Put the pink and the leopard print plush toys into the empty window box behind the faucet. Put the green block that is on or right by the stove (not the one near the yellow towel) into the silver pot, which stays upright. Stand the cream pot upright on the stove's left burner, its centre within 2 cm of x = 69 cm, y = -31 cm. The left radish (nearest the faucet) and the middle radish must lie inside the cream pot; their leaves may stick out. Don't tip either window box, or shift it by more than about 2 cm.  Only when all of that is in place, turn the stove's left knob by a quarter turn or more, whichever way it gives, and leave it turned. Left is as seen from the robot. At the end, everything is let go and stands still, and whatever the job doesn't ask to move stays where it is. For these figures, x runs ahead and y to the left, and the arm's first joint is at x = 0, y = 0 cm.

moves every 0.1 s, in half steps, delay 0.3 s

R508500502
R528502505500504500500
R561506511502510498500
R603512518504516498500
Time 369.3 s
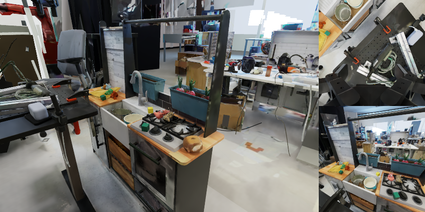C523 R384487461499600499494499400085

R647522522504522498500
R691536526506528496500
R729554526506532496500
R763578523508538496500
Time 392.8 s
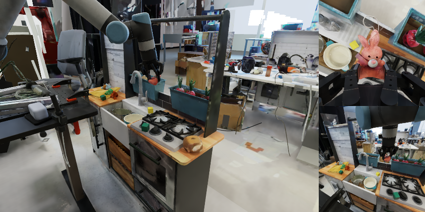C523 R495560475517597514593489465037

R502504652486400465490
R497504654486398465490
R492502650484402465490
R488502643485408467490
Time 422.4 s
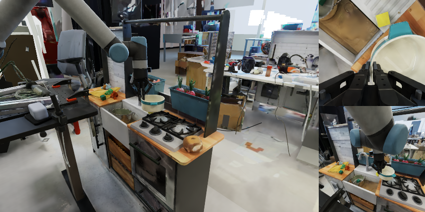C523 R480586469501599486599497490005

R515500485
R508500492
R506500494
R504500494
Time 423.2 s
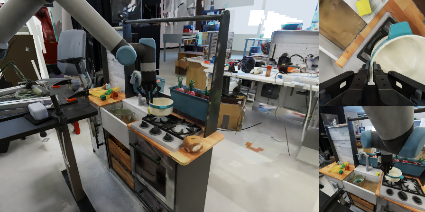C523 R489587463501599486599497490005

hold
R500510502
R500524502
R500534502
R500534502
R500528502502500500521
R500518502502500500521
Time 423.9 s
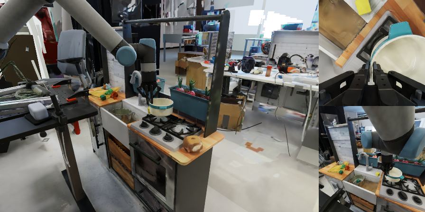C523 R489588462501599486599497490005

R500510502502500500521
R500506500500500500521
R500504500500500500512
R500504500
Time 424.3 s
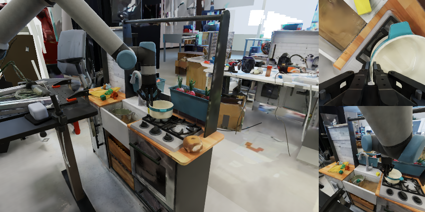C523 R489591462501599486599497490010

hold
hold
hold
hold
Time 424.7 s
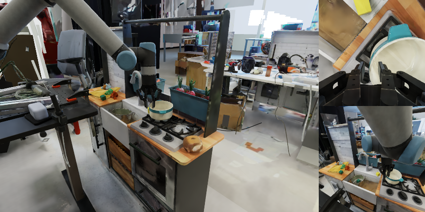C523 R489592462501599486599497490026

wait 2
R500468500
R500438500
R514414497508510496509
R528396493516520493509
R542400488524532491519
R549408486530540489519
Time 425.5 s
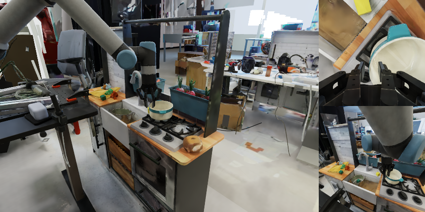C523 R489590462501599486599497490026

R557416484531544487527
R561422483533546487525
R555432484529540487517
R549440486528536489515
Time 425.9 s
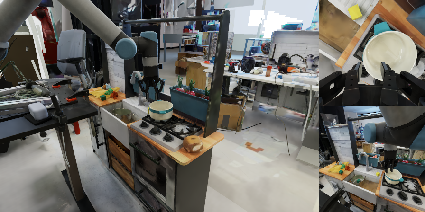C523 R493579461503600494598496479039

R536456490520524491500
R524468493514516493500
R516476497508508496500
R510482498504504498500
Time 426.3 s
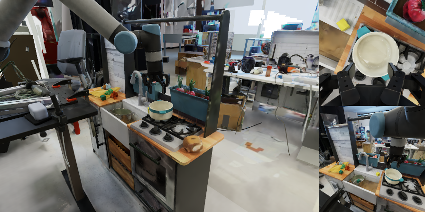C523 R500572459508600505592495462060

R506486500
R504488500
R502490500
R502492500
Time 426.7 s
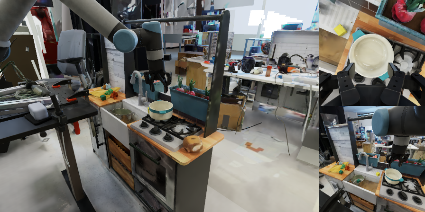C523 R502570459510599509590495457060

R500496500
hold
hold
hold
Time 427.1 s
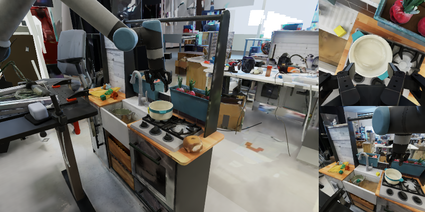C523 R502569459510599510590495457060

hold
R520498501504508498500
R570490507512524492500
R635476510525546485500
R687466512537564480500
R705460511543570478500
R679466508539562482500
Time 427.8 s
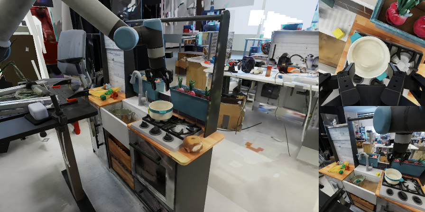C523 R505567459512599511588494453060

R626478505530544489500
R576490503518526493500
R540500500510514498500
R518506499504506500500
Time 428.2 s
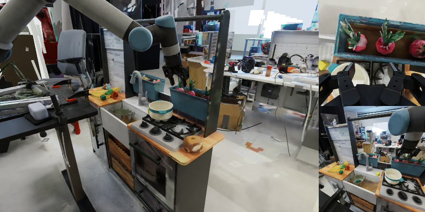C523 R527562461525595521572496431060

R508510500
R502510500
R500510500
R498508500
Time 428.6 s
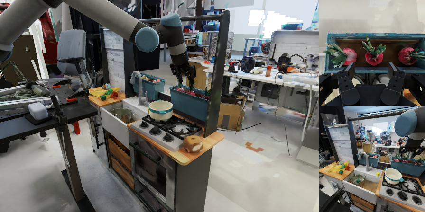C523 R534560461529593524566499425060

R498506500
hold
hold
hold
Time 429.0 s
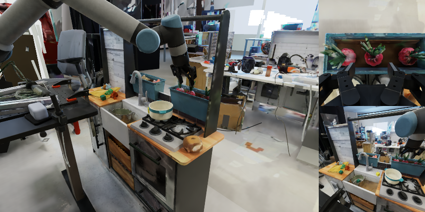C523 R535561461528593524566499425060

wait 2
R504510500
R510520502496500502500
R514530503496500504500
R516532503494500506500
R516536507496500506500
